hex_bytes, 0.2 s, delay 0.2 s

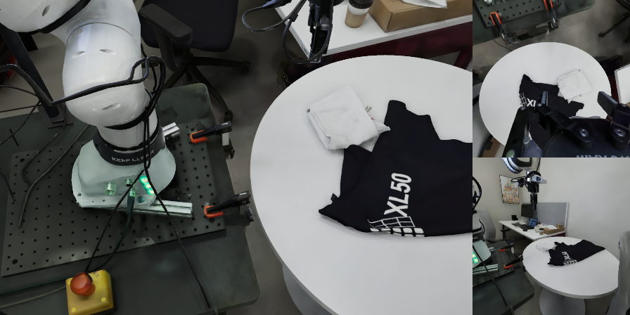R 146 515 617, 0 99 10, 7 -10 99, 88. Camera 920, 0 82 57, 100 0 0

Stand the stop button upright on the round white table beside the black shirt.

7AB55580D7F8820990002
